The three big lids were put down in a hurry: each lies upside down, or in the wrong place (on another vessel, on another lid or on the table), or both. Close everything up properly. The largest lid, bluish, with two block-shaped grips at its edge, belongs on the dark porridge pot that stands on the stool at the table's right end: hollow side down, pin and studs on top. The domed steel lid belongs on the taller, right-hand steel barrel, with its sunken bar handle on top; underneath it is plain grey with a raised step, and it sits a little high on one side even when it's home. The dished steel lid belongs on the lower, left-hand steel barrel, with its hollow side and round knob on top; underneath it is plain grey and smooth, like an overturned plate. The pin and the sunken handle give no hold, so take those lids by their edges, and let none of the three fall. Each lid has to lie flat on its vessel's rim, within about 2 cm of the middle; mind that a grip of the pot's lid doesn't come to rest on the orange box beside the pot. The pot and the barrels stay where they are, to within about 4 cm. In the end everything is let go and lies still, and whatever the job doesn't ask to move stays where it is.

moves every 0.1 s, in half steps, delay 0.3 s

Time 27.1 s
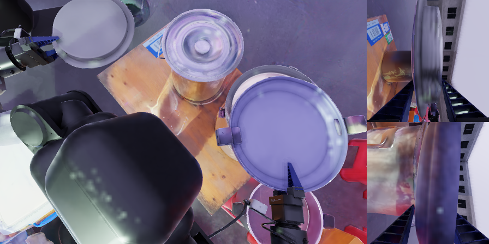C577 R577650250508522597501402522043e527615133 L392655361588503547502400502050e366636281

R498500499500500503461
R498502499499500502461
hold
hold
hold
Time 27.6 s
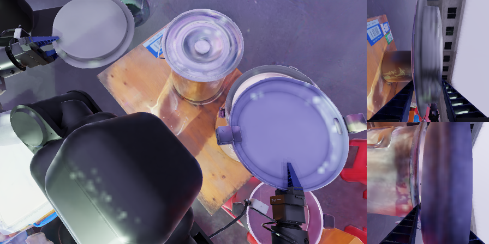C577 R577649251508521597501402521040e527614133 L392655361588503547502400502050e366636281

hold
R500500500502500501490
R500496500
R500482500508500499490
R500468500514500498490
R502456501516500499464
R503448500517500498466
R502432504518500496466
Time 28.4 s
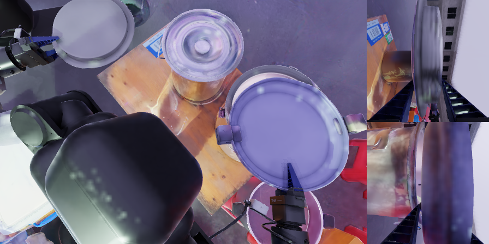C577 R577646251508516598501401516035e526616133 L392655361588503547502400502050e366636281

R500428507516498495466
R498444506512498497490
R496458505510498497490
R496470505507498498490
R495476506505498496490
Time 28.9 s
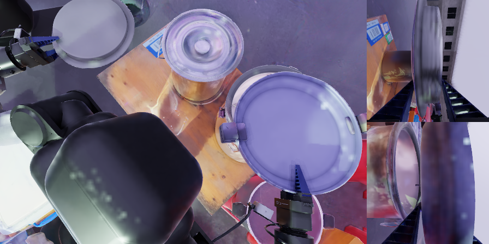C577 R578637250509507599501400507035e523619132 L392655361588503547502400502050e366636281

R495478506
R496478505
R499480504
R499480504
R498484503
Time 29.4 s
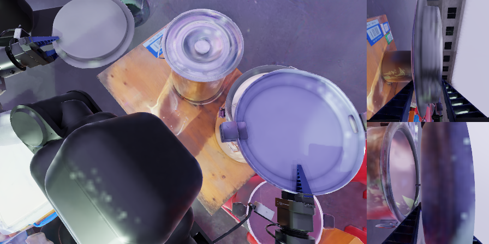C577 R577636250509506599501400506035e523619132 L392655361588503547502400502050e366636281

R499490502
R499494502
hold
hold
hold
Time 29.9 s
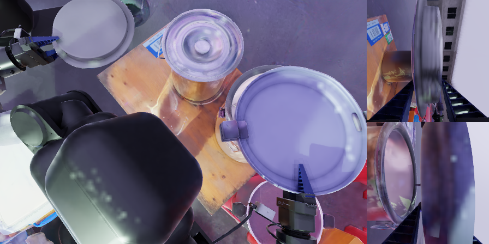C577 R577633251508504600500400504035e523620132 L392655361588503547502400502050e365635282

R500494497506498502490 L505502504501502506490
R499490494511496506490 L508506509503506510490
R498476483529492512490 L522514527506520528490
R496464472546488515490 L534522544508532542490
R494454468558482520490 L547520554510542546490
R496454466563480520490 L550522556512544550490
R497454465564480519490 L557514557514546551490
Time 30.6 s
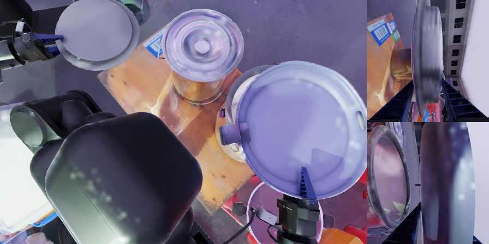C577 R576627247502483599507402483035e522630135 L396658366592519535522403495050e366630293

R495456464564480519490 L561510555514548551490
R495460464565478520490 L568502550515548549490
R498464463565476520490 L567496547518548549490e562420583
R501472466563476520490 L567488541522548550490e563414566
R501478466561476519490 L565482537522546550490
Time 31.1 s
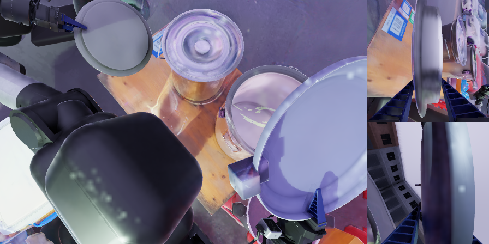C577 R575615238493435575527426438035e522652147 L410661379583556503554421470050e374616319

R503488467560476524490 L564476532527546546490
R507496468558474527490e471554586 L566468533533544546490
R514516468553472533490e454546576 L571462529538544542490
R516528467548472537490 L574456529544546539490
R520552467541470542490 L581450529548544529490
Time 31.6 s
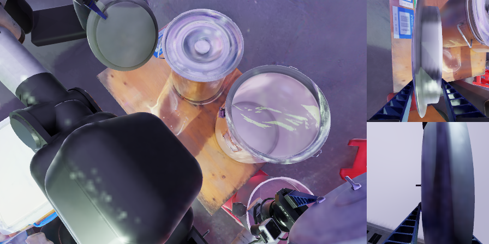C577 R576608226502402518556486418035e520669168 L429655390544590492559465427050e390595334

R518570471534468544490 L587448531553544523490
R520592467527468546490 L595446528557544514490
R517602468521468544490 L599444526560542508490
R516610472518470542490 L606446516558544497490
R512612474515472539490 L611450510557544491490
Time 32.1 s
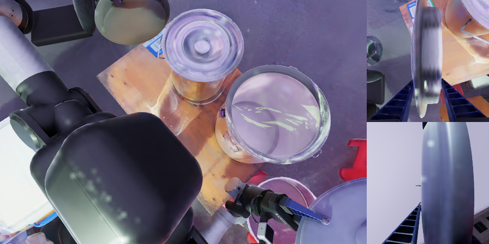C577 R584624214542411484568543441035e506675177 L449643398520595523527517405050e395588335

R510614475512476540490 L616456493555544481490
R508618476511476541490 L620460479553548477490
R503618482512478540490 L619470457545548474490
R499616484512480540490 L617476443539548472490
R498616486514480538490 L609486430535548474490
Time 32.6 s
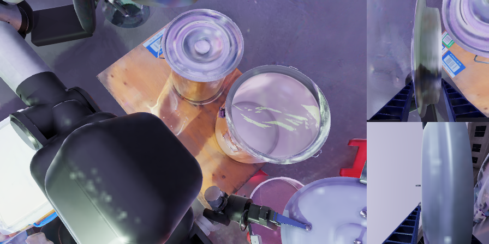C577 R590656203578439482554578469035e492672170 L479632398544571554496562422050e391593334

R495616486514482538490 L604490424532548474490
R494616488514484538490 L597496413528546476490
R491616488514486541490 L590500405524544478490e510496507
R493604490512486537490 L585502396523544480490e519494515
R493592492511488531490e514482468 L581504391522542481490
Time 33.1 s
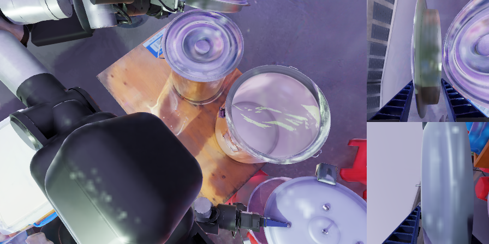C577 R591690197597478487521597490035e486667163 L507628380580540544486585449050e388599334

R495556496504490518490e520488475 L577506387521540483490
R495526504501492508490 L576504382521540483490
R497502508 L575506376518538483490
R498494503 L574504375517536485490
R498490503496496495490 L567504380518534486490
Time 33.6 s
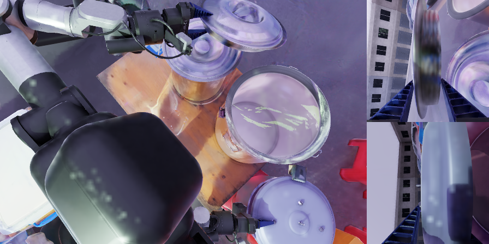C577 R590711195600505494495600502035e487664158 L527631353596520518486595471050e395606339

R496490505496496495490 L563506379518532486490
R498490506 L560508380517530488490e571582506
R498488506 L558510378517530488490e576576500
R499492502 L551508391514526488490
R499494502e510496493 L545508399515524491490
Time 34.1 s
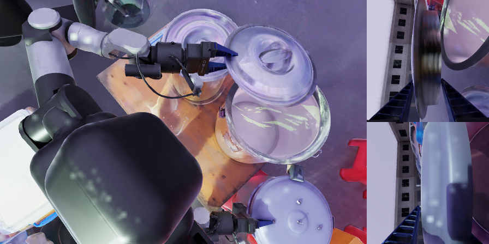C577 R590712195600505494495600502035e487663157 L544634322599509491490599490050e410627344

Re510496493 L531502430510516493490
L516496459506510495490
L508494483504504495490
L503492490
L500492493
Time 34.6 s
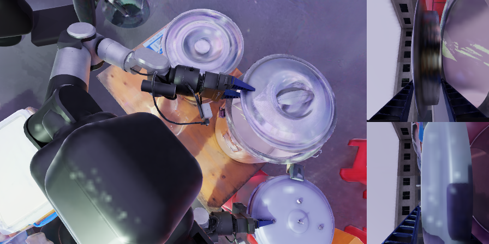C577 R590711195600504495496600500035e488663156 L554638302597505476495600500050e423638343

L500490493
L500490493
L500490493
L501492496
L500494497
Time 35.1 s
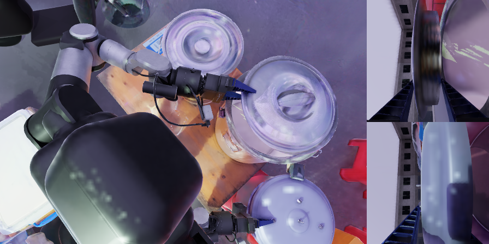C577 R590711195600503495497600500035e488663156 L554638301597504475495600500050e424639343

L500496497
hold
hold
hold
R500506500500500503490 L500502500
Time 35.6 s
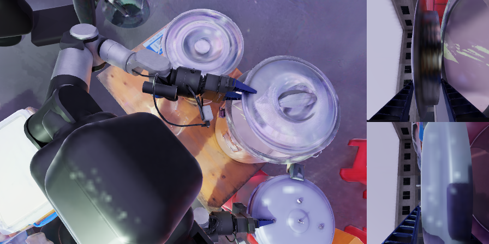C577 R590711195600503495497600501035e489663156 L554637301597504475496600500050e425639343

R501510498 L500504497502500501490
R501524498499500504490 L498512496502500504490
R501538498 L498518493501500506490
R500548497500500507490 L497522498
R498548496500500507490 L498520499501500506490
R501542496501500506490 L500516500
R500538497500500507490 L500508503
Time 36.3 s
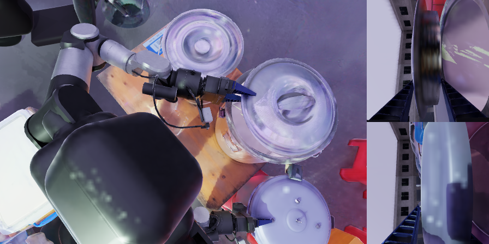C577 R590717194600507495493600500035e490665158 L554639299597505475495600502050e425639343

R498528499 L499506504
R497522500 L499506504
R497518500 L499506504
R496516499 L499506504
R496512499 L500504503
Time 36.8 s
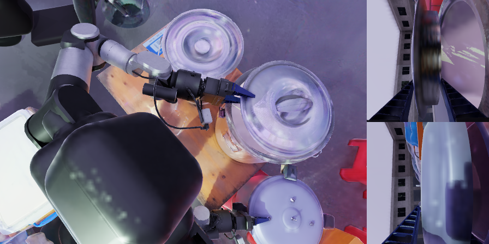C577 R591724194599510494490600501035e492666160 L554640299596507474493600502050e425638343

R496510499
R496510499
R496510499
R496510499
R496508499
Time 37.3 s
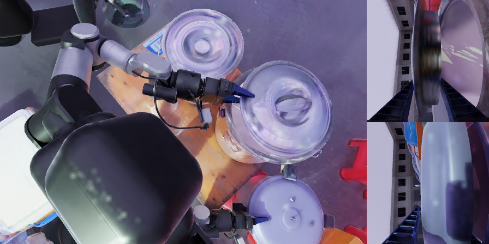C577 R591725194599510495490600501035e493667160 L554641299596507474493600502050e425638344

R496508499
R496508499
R496508499
R496506499
R496506499
R497506500
R497506500
R497504500
R497504500
R498504499
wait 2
R498500499500500503514 L500500500500500500514
R498500499500500503505 L500498500502500501505
R501490498500498503516 L503494500502500504515
R504484498499498504512 L502492497502500507510
R506480499500500507523 L504492498503498512520
R507478498500500507517 L504492498503500515514
R508480499501500511523 L505494496506500522514
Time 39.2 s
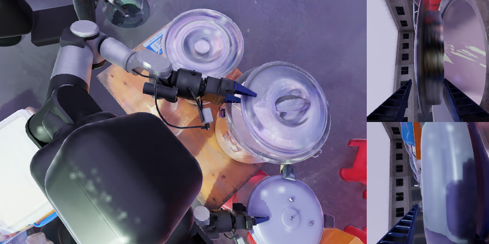C577 R590725194599514496486599501051e491665159 L554640299596510475490599503067e427633345

R510482500502500514516 L508500499510500530508
R510488500503500522518 L508498496511502531511
R510492500502500530512 L508500503511500531508
R504492501504498528515 L500502507510498526508
R500490503503498525510 L494500511509498522505
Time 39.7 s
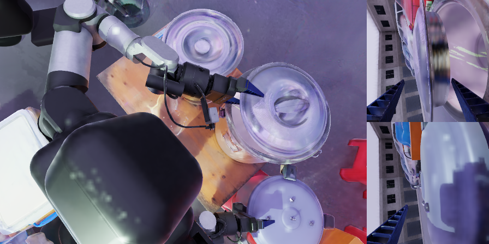C577 R592723194596529495471596501085e489661154 L556640298591534475467594508092e434614349

R489488504501498516505 L480502513505498514500
R475486506501500506500 L472498516504498505500e472490501
R465486506 L461502515e460498502
R464486508 L459498517
R464486505 L461490521
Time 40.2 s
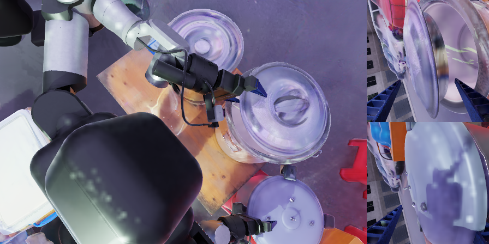C577 R588724193587549496451587503101e488656149 L552640299584550478452587514100e436599348

R464486505 L462488526
R461484505 L468482531
R461482505 L473478532
R462476504 L482486524
R462472504 L492494517
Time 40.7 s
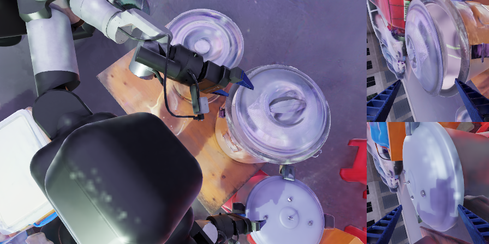C577 R577724194587549496451587503101e481653149 L543637304584550478452587514101e425596348

R476476505 L495500509
R490482503 L498502506
R500486500 L499504504
R504490501 L499504504
R506490502 L499504504
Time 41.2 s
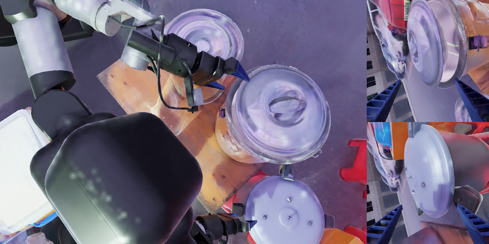C577 R568720195587549496451587503101e474648149 L540633308584550478452587514101e419592346

R506490502 L498504503
R506490502 L498504503
R506492502
R504494501
R503496500
